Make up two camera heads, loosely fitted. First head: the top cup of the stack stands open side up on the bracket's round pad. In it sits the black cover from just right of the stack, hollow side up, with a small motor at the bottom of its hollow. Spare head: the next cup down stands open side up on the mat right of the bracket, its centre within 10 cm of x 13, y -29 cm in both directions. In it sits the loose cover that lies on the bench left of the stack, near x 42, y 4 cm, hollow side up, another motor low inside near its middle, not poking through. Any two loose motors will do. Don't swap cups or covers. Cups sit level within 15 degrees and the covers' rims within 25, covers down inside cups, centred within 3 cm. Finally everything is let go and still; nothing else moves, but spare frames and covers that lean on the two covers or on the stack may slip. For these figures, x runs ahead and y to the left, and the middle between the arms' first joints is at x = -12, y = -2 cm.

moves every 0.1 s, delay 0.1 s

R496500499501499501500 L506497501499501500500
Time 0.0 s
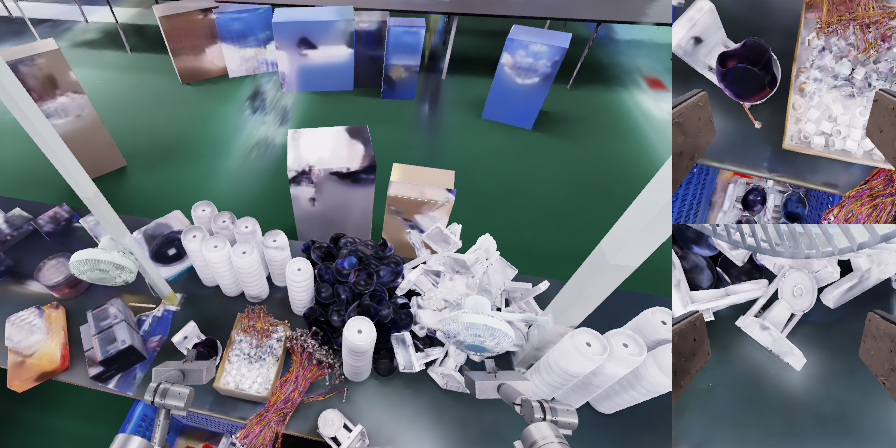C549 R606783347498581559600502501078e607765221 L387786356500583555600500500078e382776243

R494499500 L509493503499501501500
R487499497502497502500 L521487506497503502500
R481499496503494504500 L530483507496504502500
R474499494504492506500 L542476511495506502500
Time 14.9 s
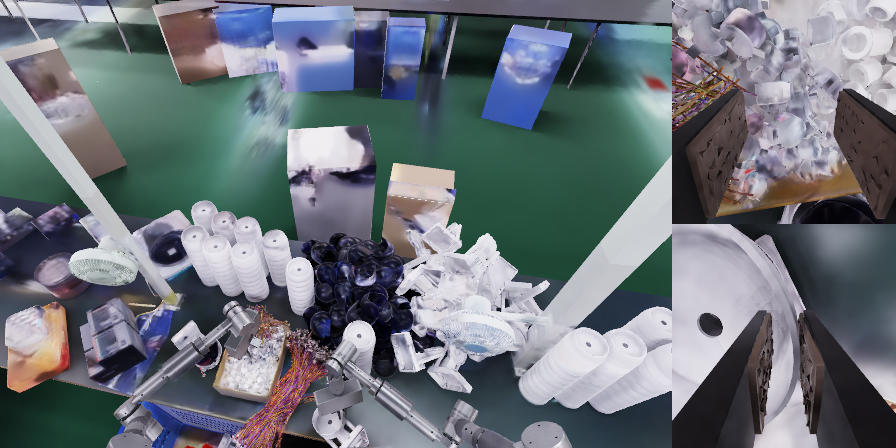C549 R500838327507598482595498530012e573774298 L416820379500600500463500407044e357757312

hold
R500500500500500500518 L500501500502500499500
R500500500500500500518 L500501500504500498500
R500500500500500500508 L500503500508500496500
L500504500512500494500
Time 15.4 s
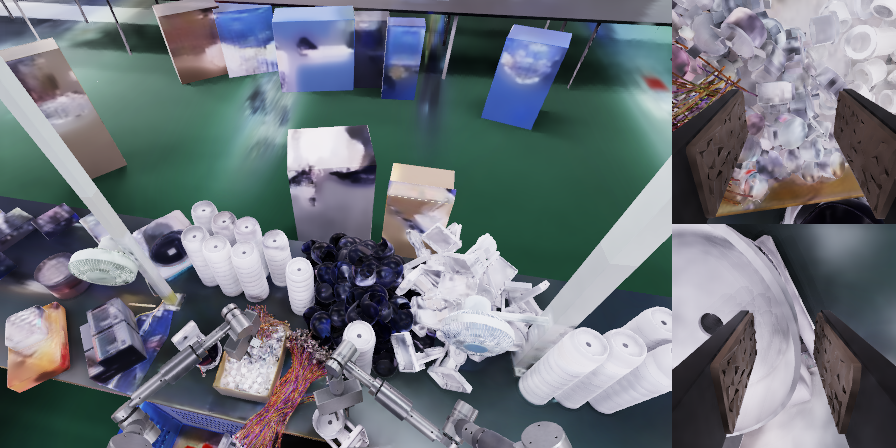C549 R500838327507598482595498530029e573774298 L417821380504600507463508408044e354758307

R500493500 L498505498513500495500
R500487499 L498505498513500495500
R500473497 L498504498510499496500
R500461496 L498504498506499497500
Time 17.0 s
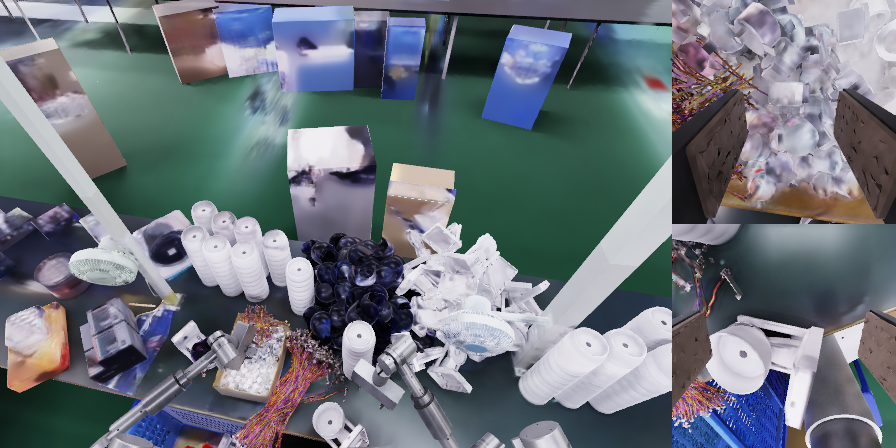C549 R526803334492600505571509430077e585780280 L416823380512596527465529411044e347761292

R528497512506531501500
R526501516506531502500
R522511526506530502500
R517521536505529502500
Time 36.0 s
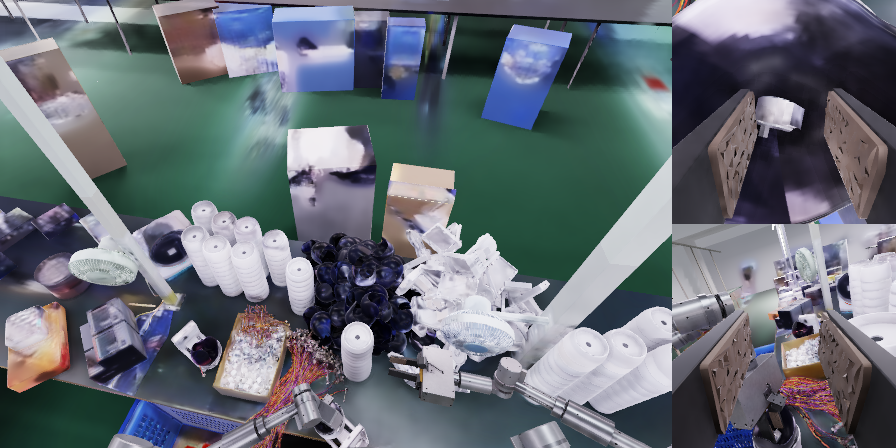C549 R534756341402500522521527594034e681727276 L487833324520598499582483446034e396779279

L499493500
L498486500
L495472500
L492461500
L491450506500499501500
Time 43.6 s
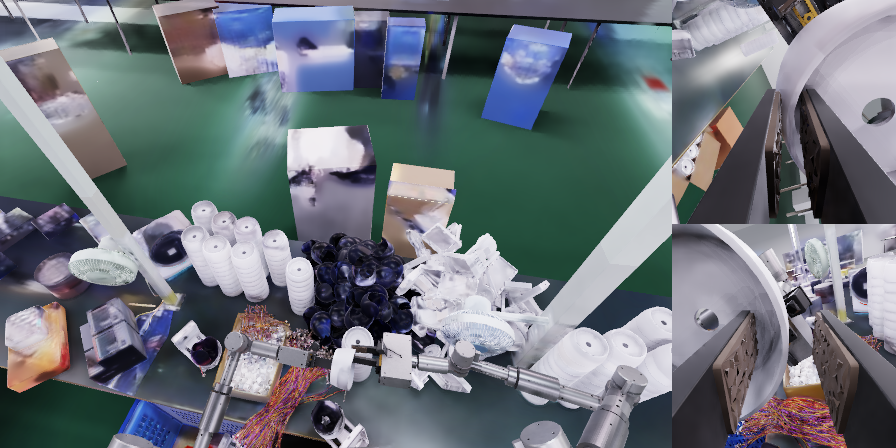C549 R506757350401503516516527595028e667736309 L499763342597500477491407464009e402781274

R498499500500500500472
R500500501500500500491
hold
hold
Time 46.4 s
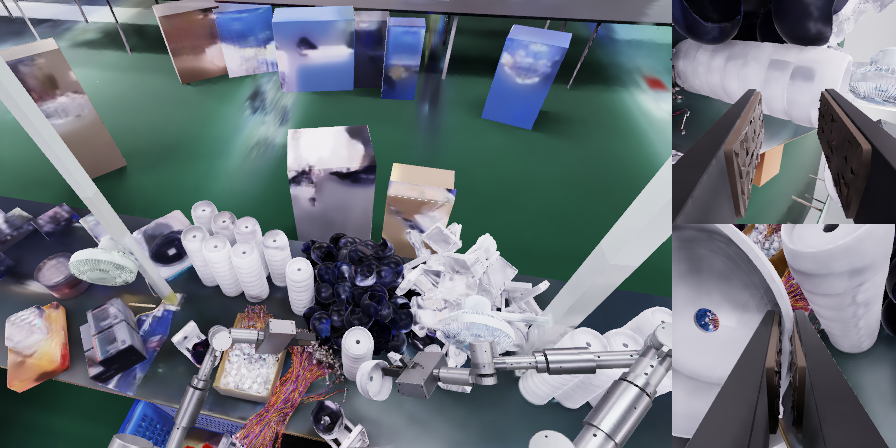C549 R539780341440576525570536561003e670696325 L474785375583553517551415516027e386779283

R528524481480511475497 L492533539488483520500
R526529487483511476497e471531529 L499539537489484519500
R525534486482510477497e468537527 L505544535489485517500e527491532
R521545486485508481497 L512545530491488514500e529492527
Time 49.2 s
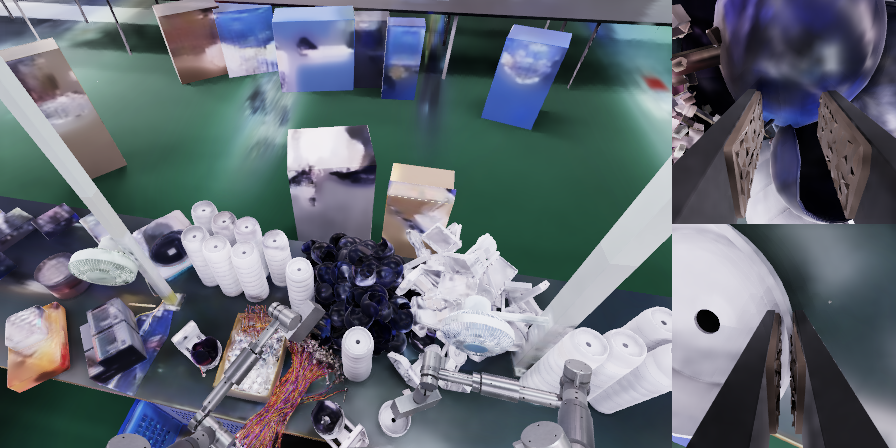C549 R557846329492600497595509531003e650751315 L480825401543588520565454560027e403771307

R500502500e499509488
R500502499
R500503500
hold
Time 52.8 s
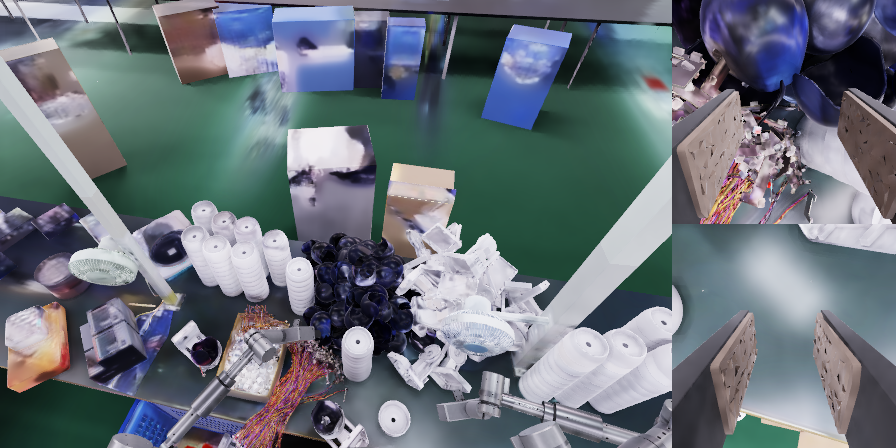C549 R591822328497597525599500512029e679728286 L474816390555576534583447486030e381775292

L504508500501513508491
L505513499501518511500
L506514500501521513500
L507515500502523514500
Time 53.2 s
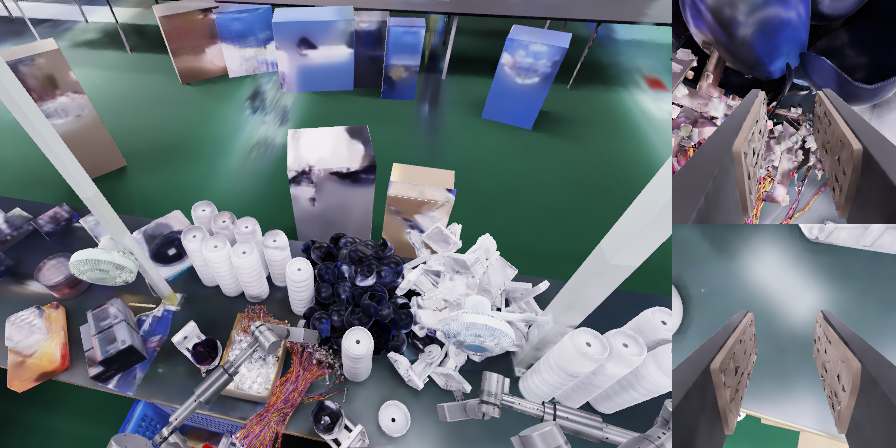C549 R591822328497597525599500512029e679728286 L476821389549584522584460464023e381771302

L507515502502518511500
L507515503501513508500
L508514502500507504500
L508513502
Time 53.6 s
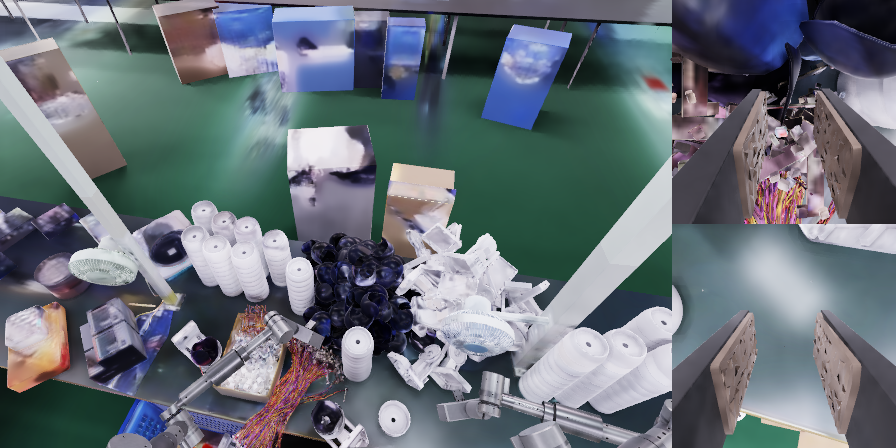C549 R591822328497597525599500512029e679728286 L478828390542590514579471446023e384767312

L505508501
L501502500
hold
hold
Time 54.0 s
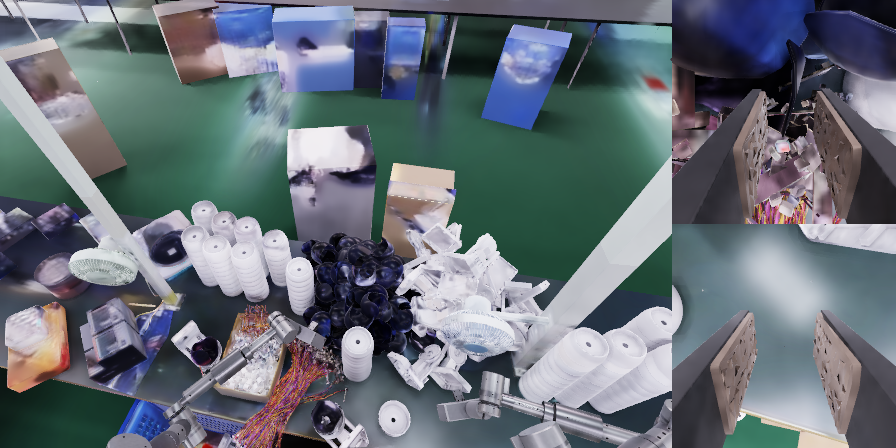C549 R591822328497597525599500512029e679728286 L479831390542590513579471446023e386767313

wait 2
L501501500
L501501501
L502501500
L502502500
L502502500
L501502500
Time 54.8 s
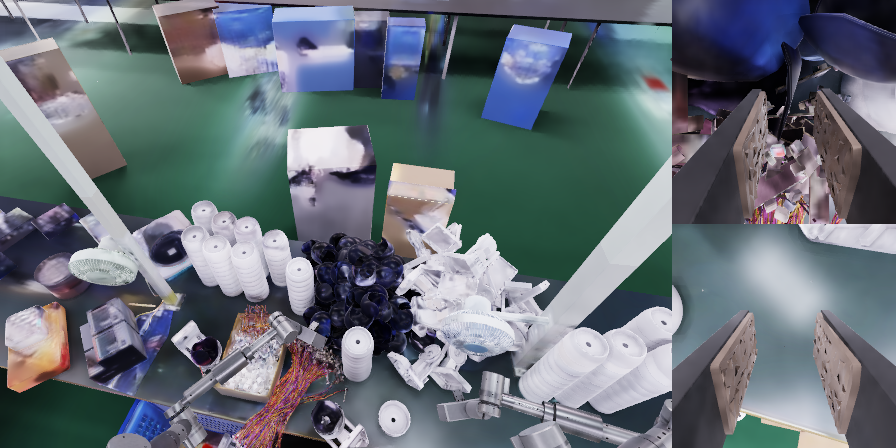C549 R591822328497597525599500512029e679728286 L480831390542590513579471446023e386767313

L502502500
L502501501
L502501500
L502502500
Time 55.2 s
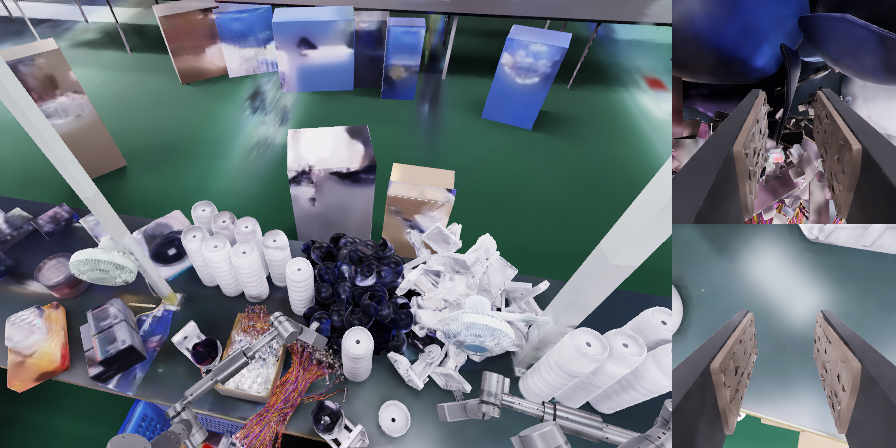C549 R591822328497597525599500512029e679728286 L481832390542590513579471446023e387767313

L501502500
L501502500
L501502501
L501502501
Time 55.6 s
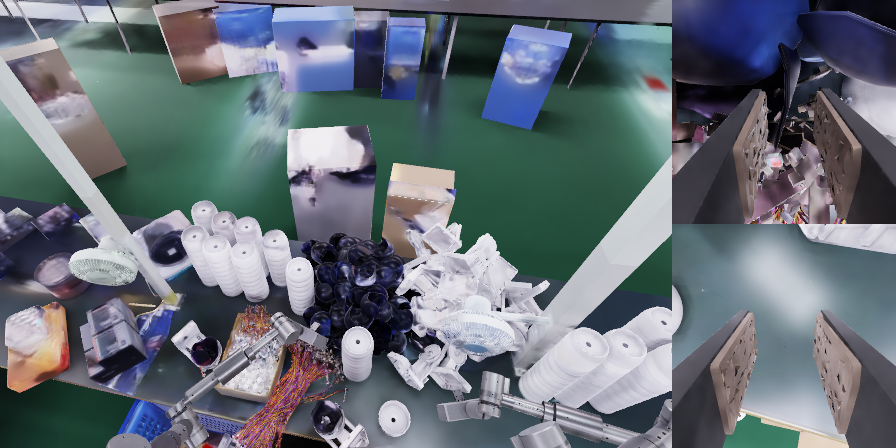C549 R591822328497597525599500512029e679728286 L481833390542590513579471446023e387767313

L502502500
L502502500
hold
L501502500
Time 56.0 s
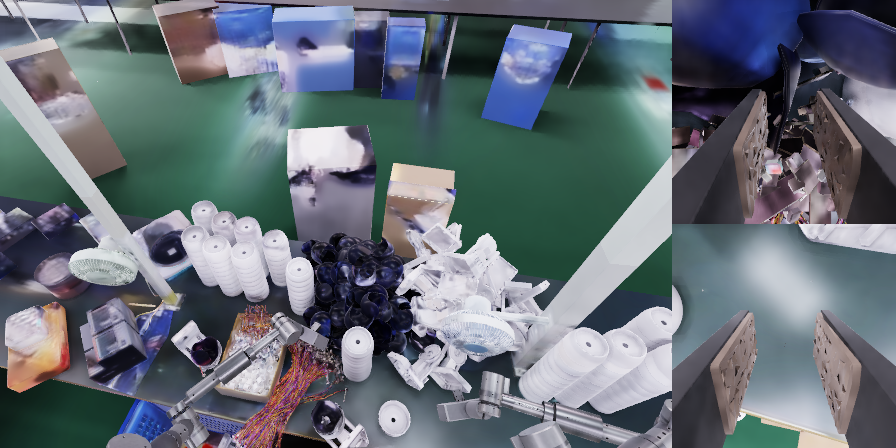C549 R591822328497597525599500512029e679728286 L481833390542590513579471446023e388767313

L501503500
L501502500
L501502501
L501502501
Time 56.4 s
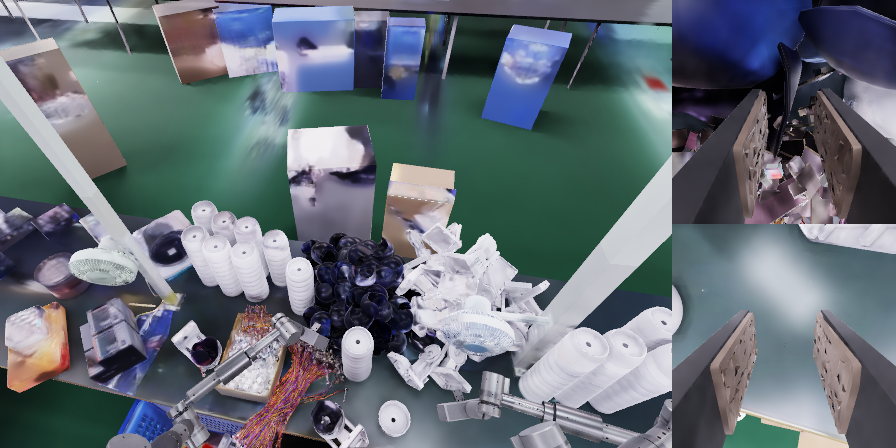C549 R591822328497597525599500512029e679728286 L482834390542590513579471446023e388767313

L502502500
L502501500
L501501500
L501502501
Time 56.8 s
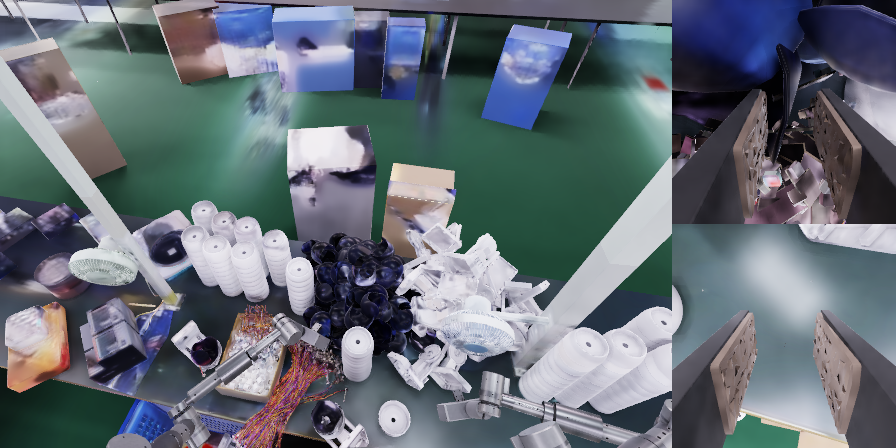C549 R591822328497597525599500512029e679728286 L482835390542590513579471446023e389767313

L501503501
L501502500
L502502500
L501502500
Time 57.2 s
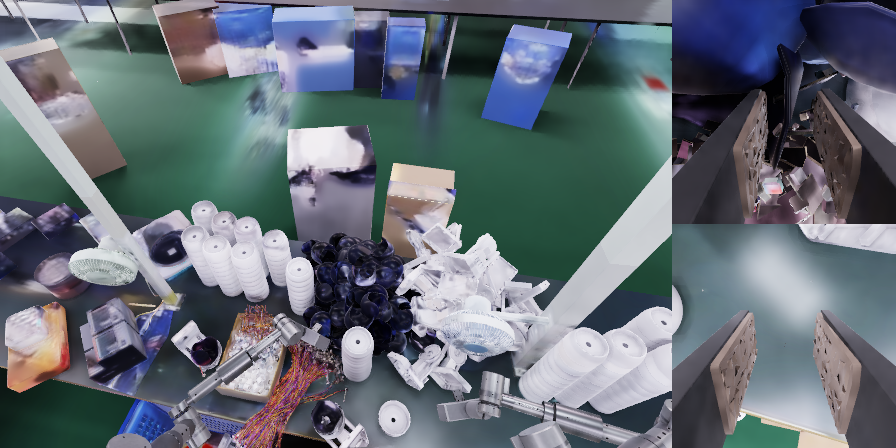C549 R591822328497597525599500512029e679728286 L483836391542590513579471446023e389767313

L501501500
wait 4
L499501501
L499501501
L500500501500500500478
L500500500500500500478
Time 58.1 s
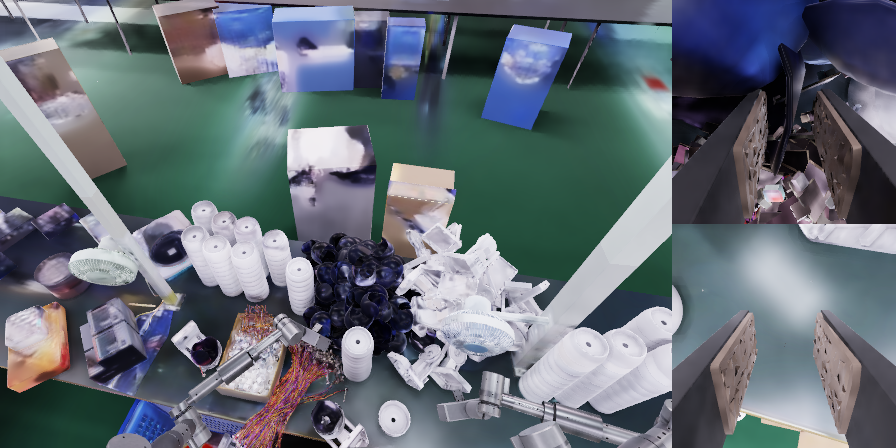C549 R591822328497597525599500512029e679728286 L483836391542590513579471445004e389767314

hold
hold
hold
hold
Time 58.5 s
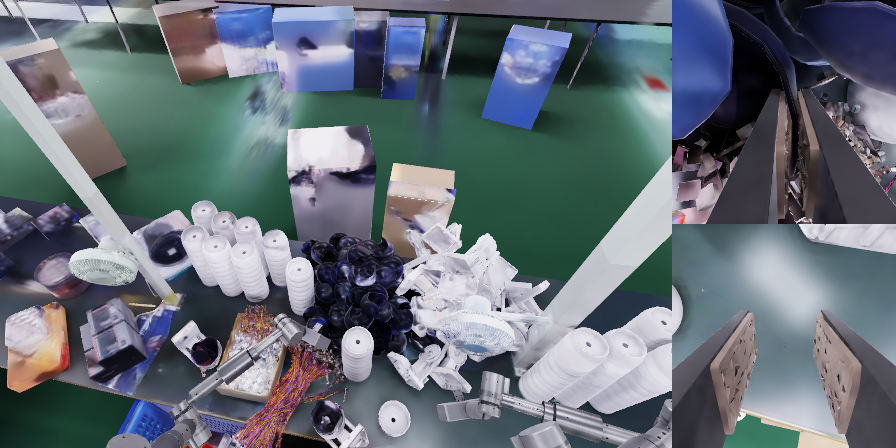C549 R591822328497597525599500512029e679728286 L483836391542590513579471446004e390767314

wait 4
L500499500
L499498500
L499498500
L499497500
L499497500
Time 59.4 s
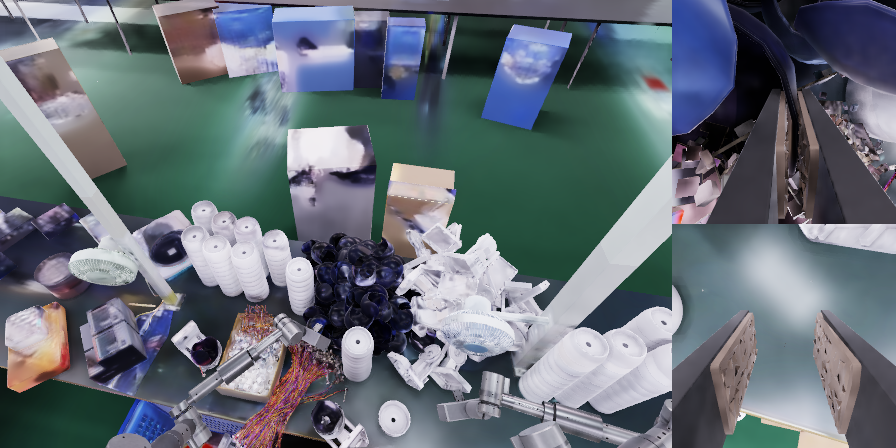C549 R591822328497597525599500512029e679728286 L483836390542590513579471446004e389767314

L499498500
L499498500
L500497500
L499498500
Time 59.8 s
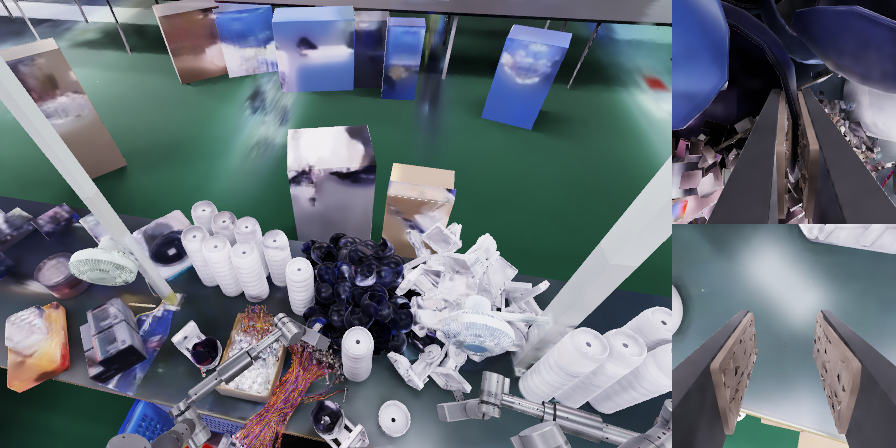C549 R591822328497597525599500512029e679728286 L483835390542590513579471446004e389767314

L499498500
L499498500
L499498500
L499498500
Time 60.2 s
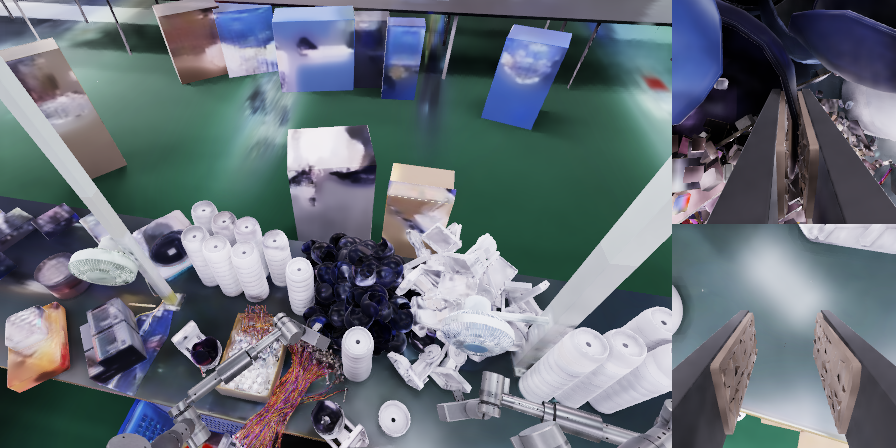C549 R591822328497597525599500512029e679728286 L483834390542590513579471445004e389767314

L499497500
L499497500
L499498500
L499498500
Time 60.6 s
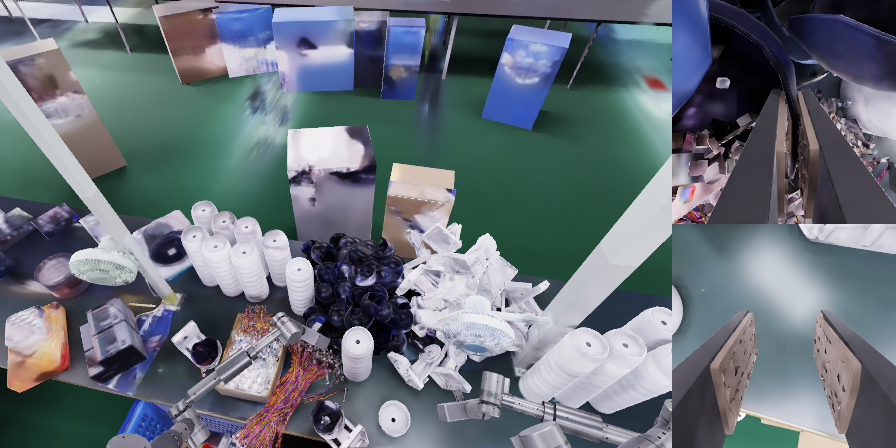C549 R591822328497597525599500512029e679728286 L482833390542590513579471445004e388767314

L500498500
L500498500
L499498500
L499498500
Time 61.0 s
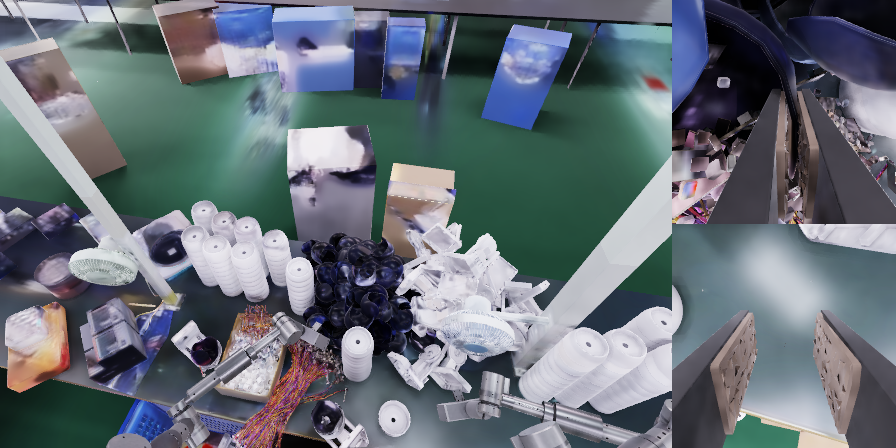C549 R591822328497597525599500512029e679728286 L482832390542590513579471445004e388766314

L499497500
L499497500
L499498500
L499498500
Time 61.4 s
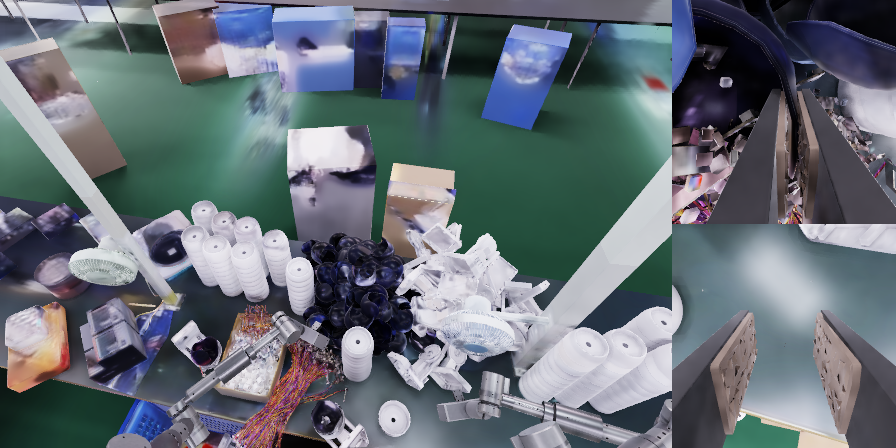C549 R591822328497597525599500512029e679728286 L482831390542590513579471445004e388766314

L499497500
L499498500
L499498500
L499498500
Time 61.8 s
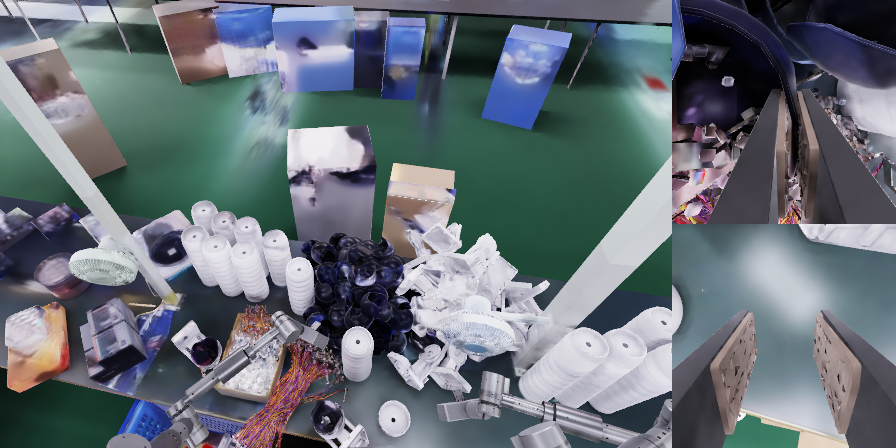C549 R591822328497597525599500512029e679728286 L481830390542590513579471445004e387766314

L499498500
L499497500
L499497500
L499498500
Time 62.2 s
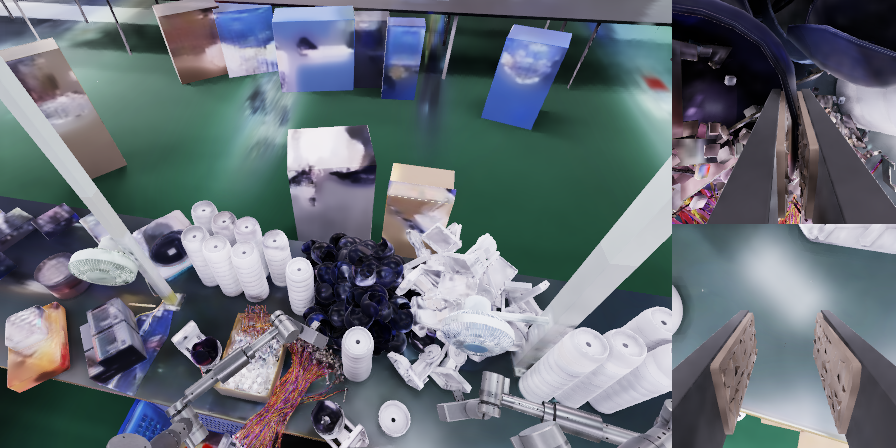C549 R591822328497597525599500512029e679728286 L481829390542590513579471445004e387766314

L499498500
L499498500
L500498500
L500498500
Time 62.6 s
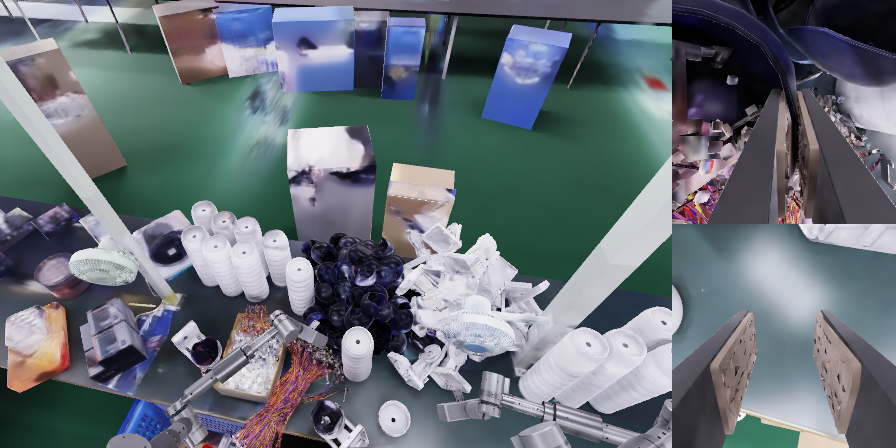C549 R591822328497597525599500512029e679728286 L481829390542590513579471445004e387766314

L499498500
L499497500
L499497500
L499498499
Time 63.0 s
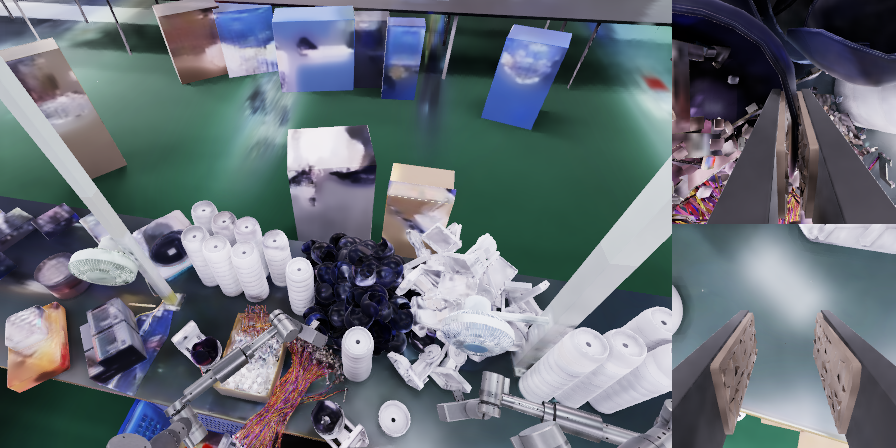C549 R591822328497597525599500512029e679728286 L480828390542590513579471445004e386766314

L499498499
L499498500
L499498500
L499498500
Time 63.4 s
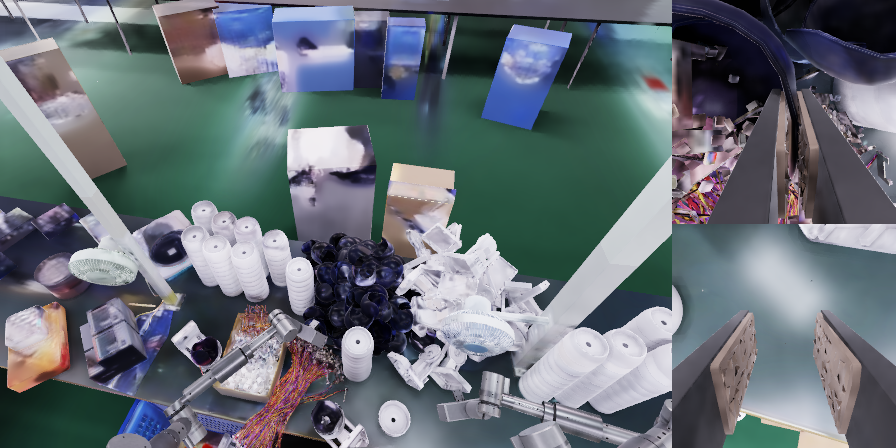C549 R591822328497597525599500512029e679728286 L480827390542590513579471445004e386766314

hold
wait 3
L499495500
L499490499
L498483498
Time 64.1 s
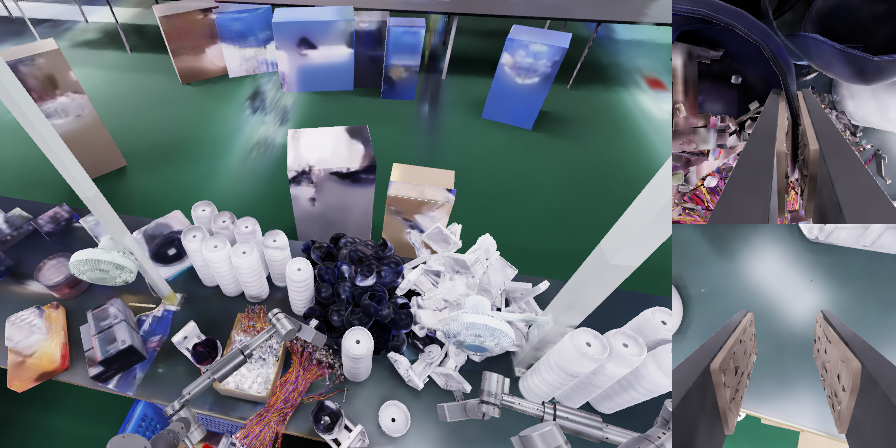C549 R591822328497597525599500512029e679728286 L480825390542590513579472445004e385766314

L496477497
L496475497
L496475497
L497481498
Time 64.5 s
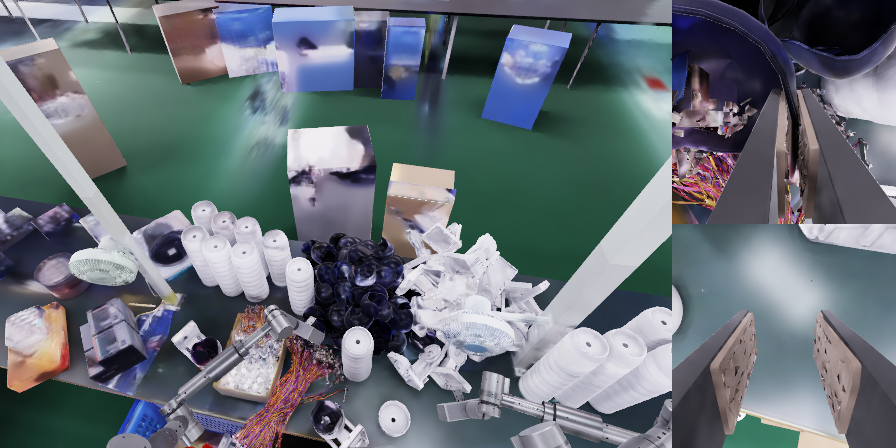C549 R591822328497597525599500512029e679728286 L478815388542590513579471445004e383765315

L498488499
L499494499
hold
hold
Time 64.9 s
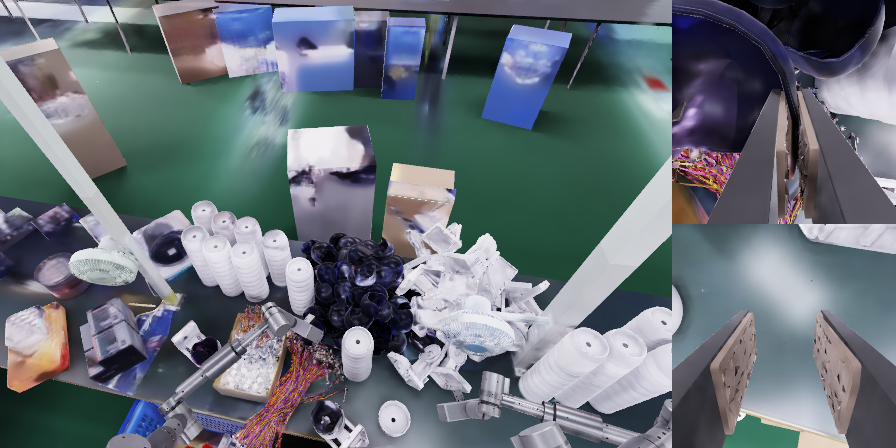C549 R591822328497597525599500512029e679728286 L477812388542590513579471445004e382764317

hold
Le490492508
Le481483516
L499500502e479479519
Le479476520
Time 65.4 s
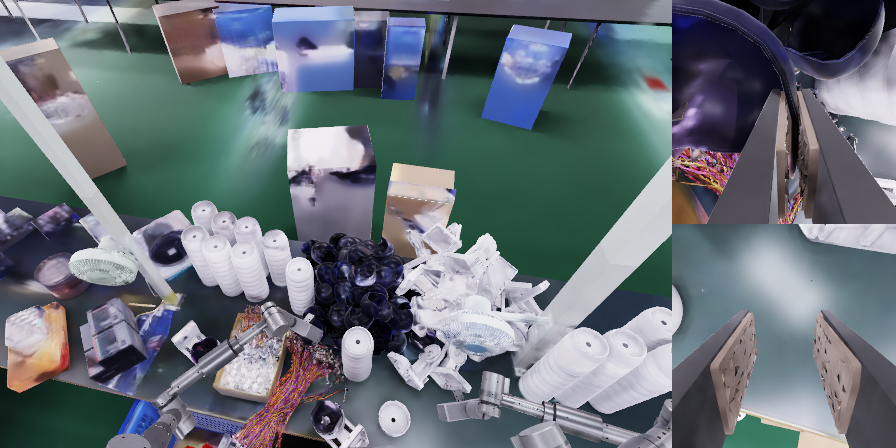C549 R591822328497597525599500512029e679728286 L477811388542590513579471446003e377759320

Le478472522
L498501499e477468523
L497502499e477465524
L496503500e479462525
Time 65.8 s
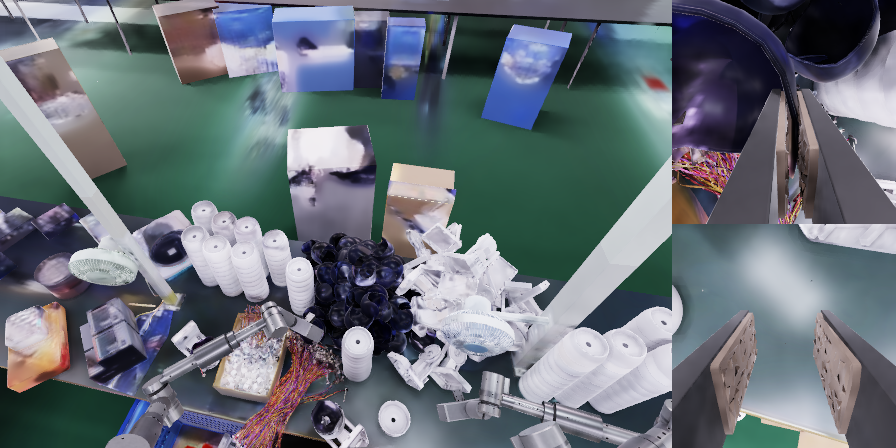C549 R591822328497597525599500512029e679728286 L478810388542590513578471445003e371751327

L496503500e481460525
L496503500e483459524
L496502500e487466519
L495502500
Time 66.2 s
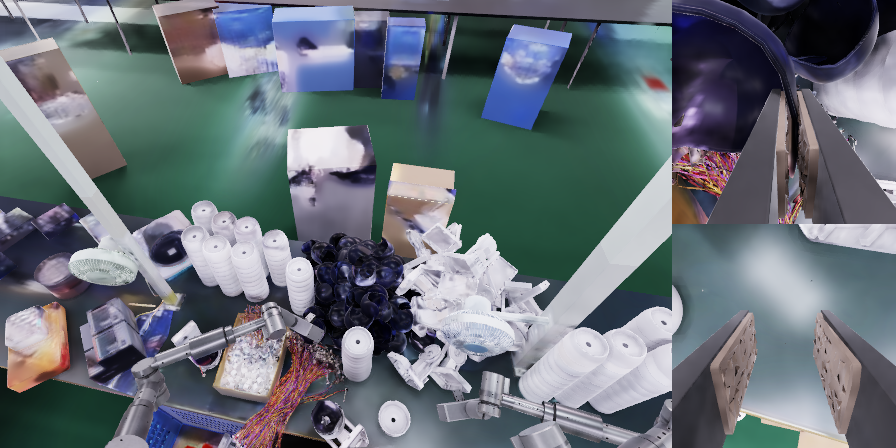C549 R591822328497597525599500512029e679728286 L478810389542590514578472445003e367742333

L496503499
L498503499
hold
hold
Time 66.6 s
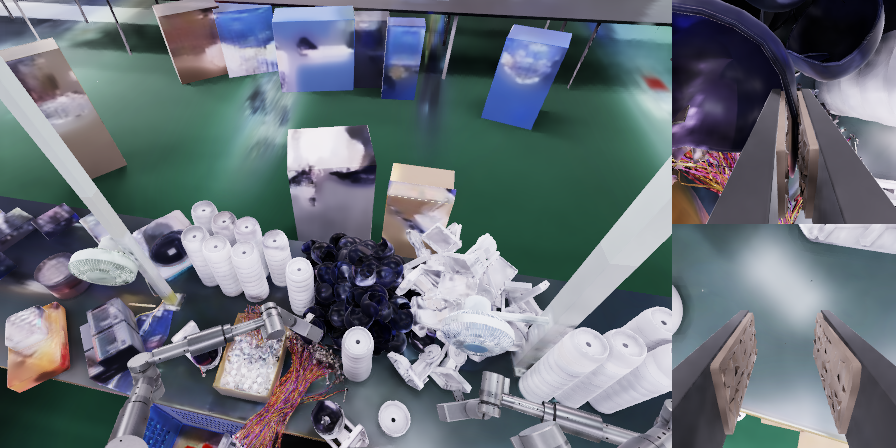C549 R591822328497597525599500512029e679728286 L477811388542590513579471446003e365738335

hold
hold
hold
hold
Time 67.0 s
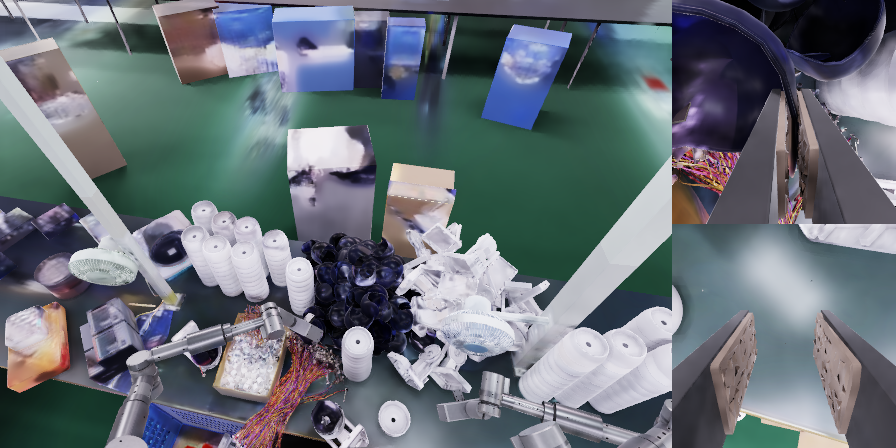C549 R591822328497597525599500512029e679728286 L477811388542590513579471446003e365737336

hold
L500494499499499500498
L500488498499497500498
L502476494497493499498
L502466489494490499498
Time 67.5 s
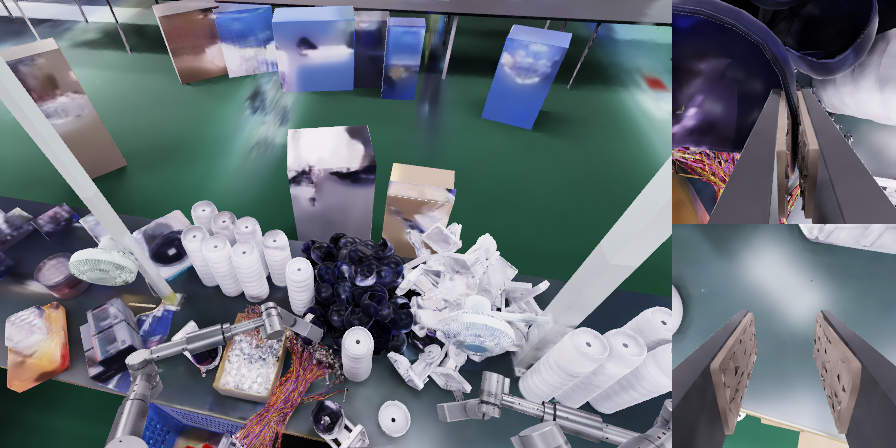C549 R591822328497597525599500512029e679728286 L477806386541590513582469452003e365736336

L505467479491485499498
L507471470489479499498
L508480462487477498498
L509487456486475498498
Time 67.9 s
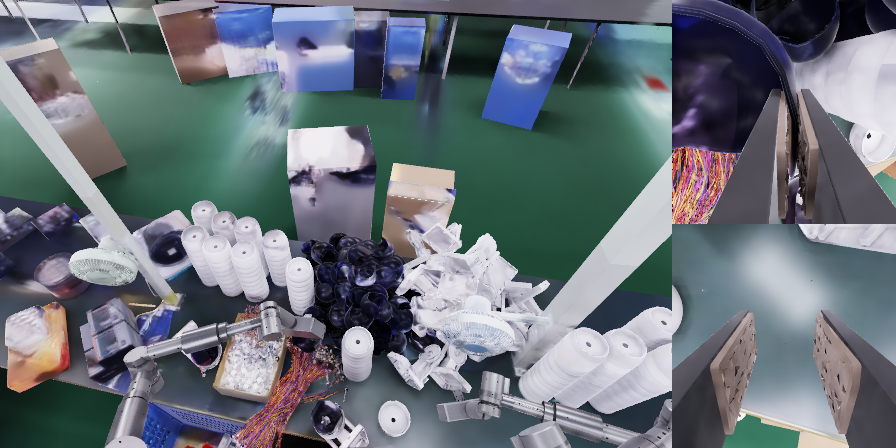C549 R591822328497597525599500512029e679728286 L480793375540591510591462484003e365736337

L513492456485475498498
L518493457485475498498
L527494460486475498498
L534496462486475498498
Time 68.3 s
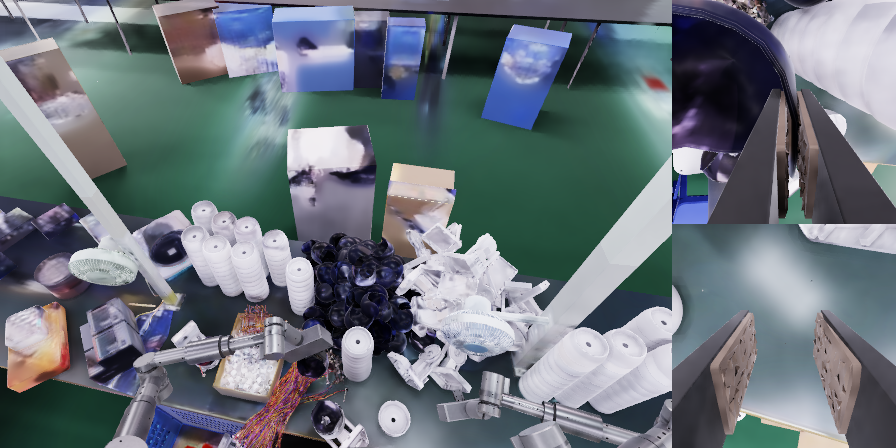C549 R591822328497597525599500512029e679728286 L488790356540592505587461531003e373742335

L543498466486476498498
L551499470487477498498
L555500474487478498498
L556502476488479498498
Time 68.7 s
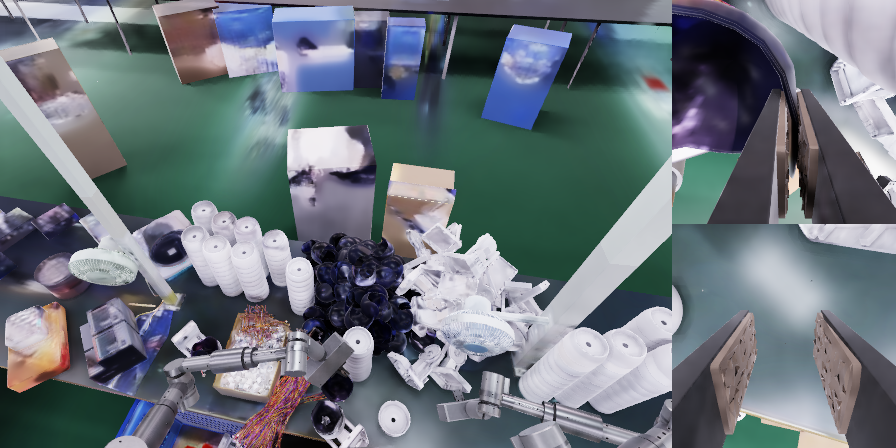C549 R591822328497597525599500512029e679728286 L509789344541591501566469568003e392749333

L556507478489480498498
L555511479489482498498
L549524484491485498498
L543536488493488499498e536520469
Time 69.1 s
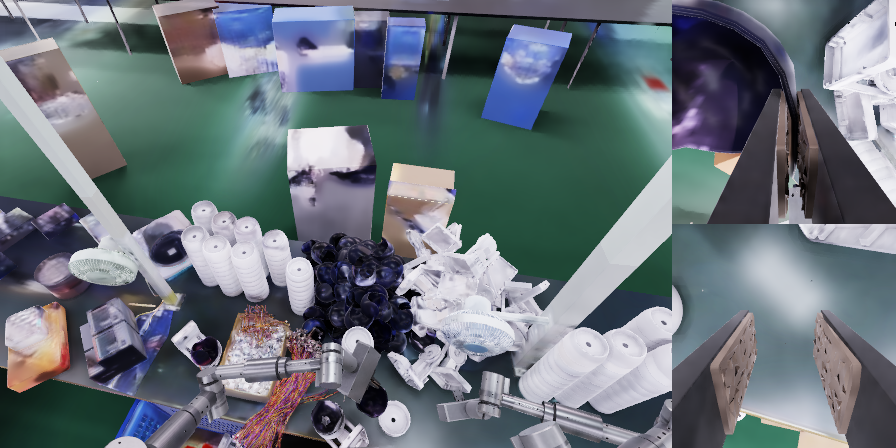C549 R591822328497597525599500512029e679728286 L532795337544590499543480588003e411754328

L534546493495492500498e529521467
L529551493496495499498
L521550498498497500498
L516547498499498500498
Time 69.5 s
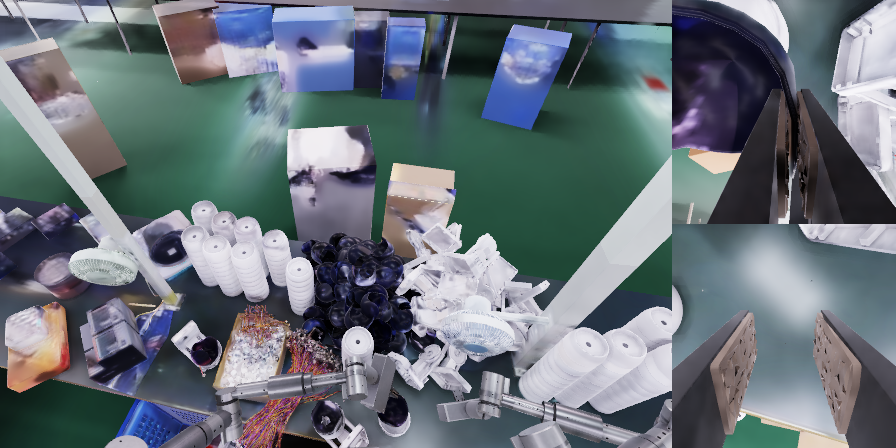C549 R591822328497597525599500512029e679728286 L544817336544590499534485593003e422760318

L508537498
L502527499
L500519500
L500513499
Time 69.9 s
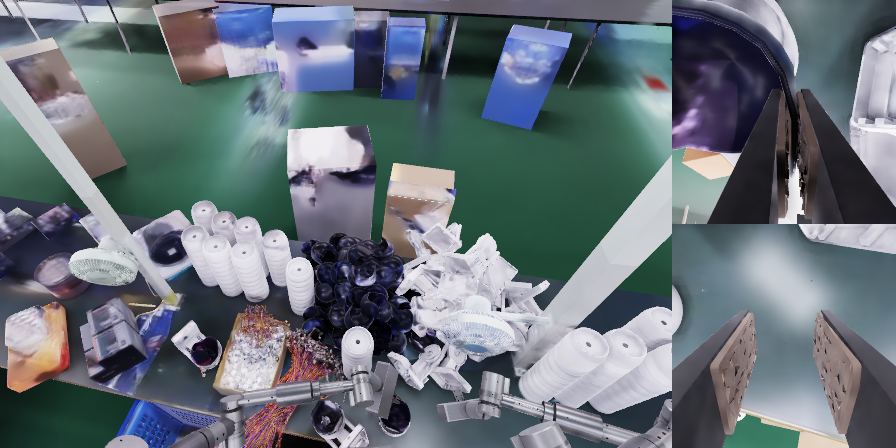C549 R591822328497597525599500512029e679728286 L546829336544590499533485593003e424761314

L500506499
hold
hold
hold
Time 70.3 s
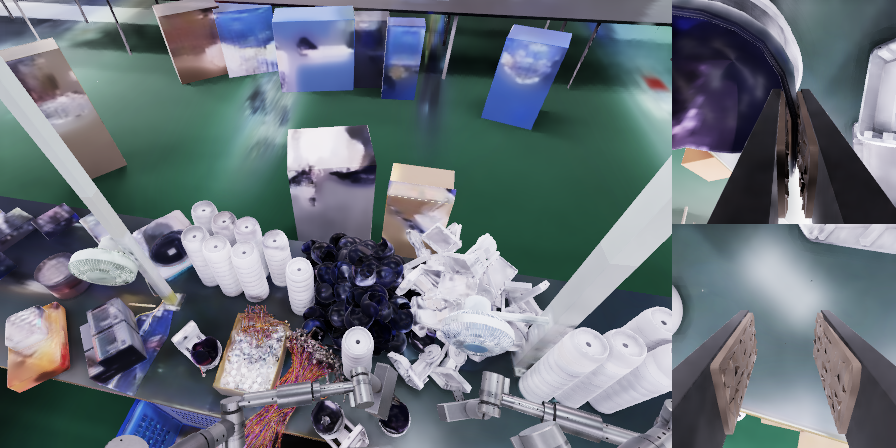C549 R591822328497597525599500512029e679728286 L546831336544590499533485593003e424762314

L500500500500500500521
L500500500500500500521
L500500500500500500508
hold
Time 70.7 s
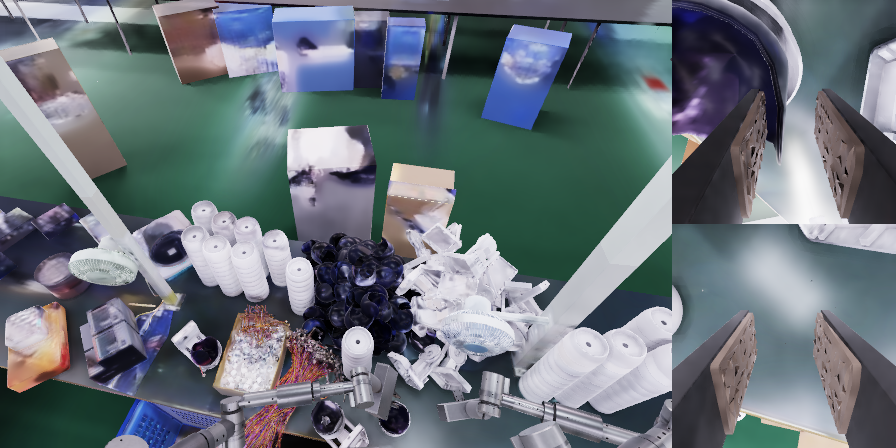C549 R591822328497597525599500512029e679728286 L546831336544590499533485593024e424762314

hold
hold
L498494500
L497487500
L493475500
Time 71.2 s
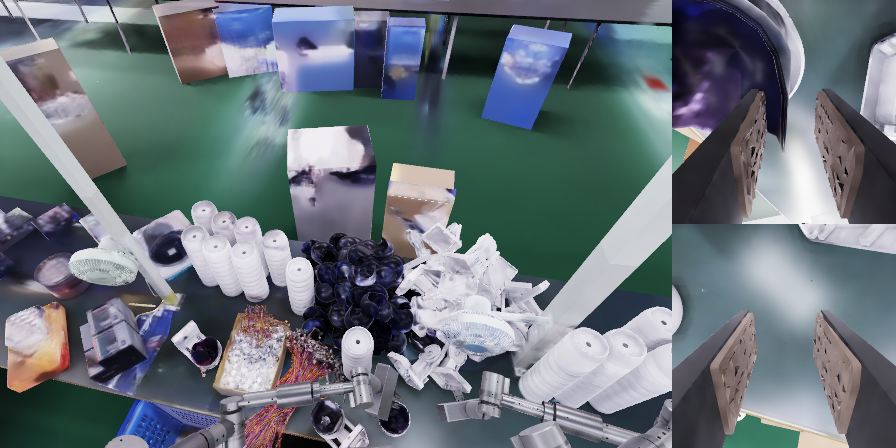C549 R591822328497597525599500512029e679728286 L546828334545589498534485593024e423761315

L489465499500501501500
L480460490501506503500
L471456481503511505500
L464460483504515507500e489496510
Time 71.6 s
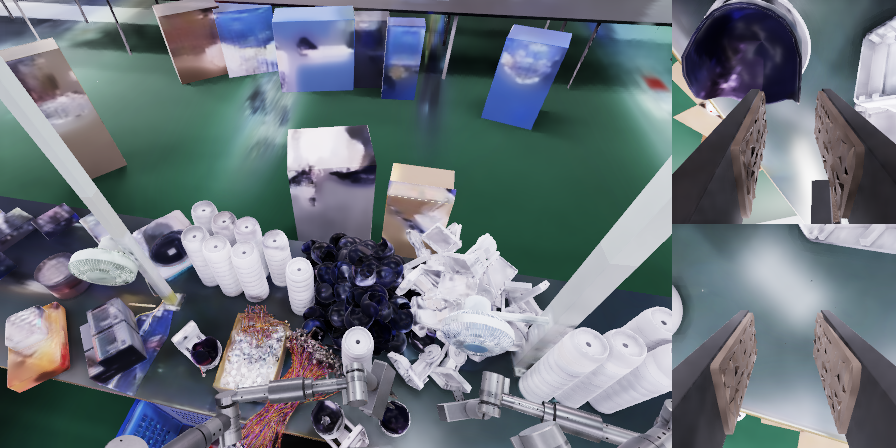C549 R591822328497597525599500512029e679728286 L538811329540591496542485589024e419760319

L459463486504518508500e490494512
L453474497504522510500
L448485509506525511500
L445493518507526512500
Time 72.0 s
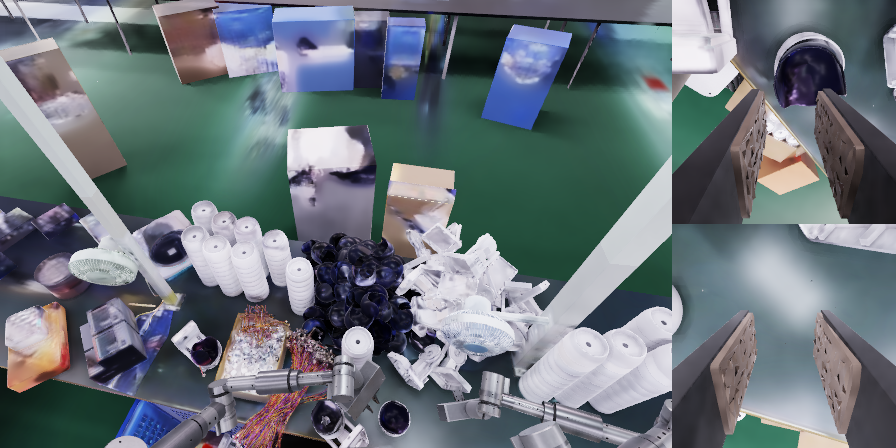C549 R591822328497597525599500512029e679728286 L517800327524597491572488569024e413755326

L444497522506527513500
L445498524506527513500
L446499524507527513500
L447500523507526513500
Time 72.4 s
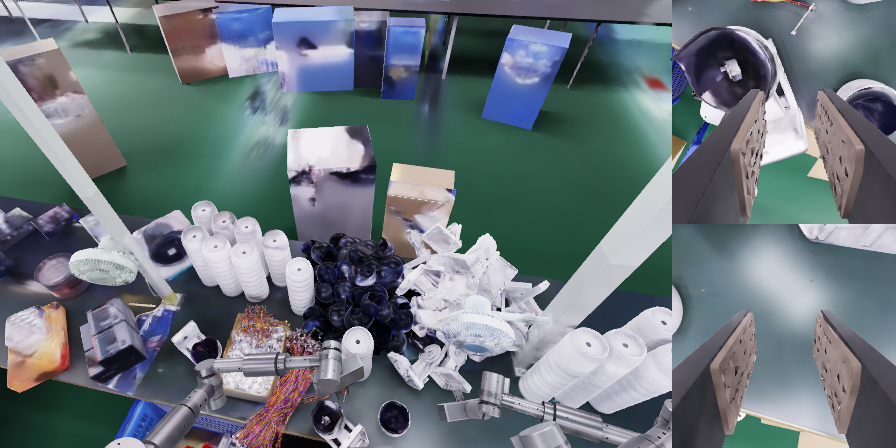C549 R591822328497597525599500512029e679728286 L494799336502600495595499531024e405747336

L449501523506527513500
L452502523506527513500
L454503523507527513500
L457505523507527513500
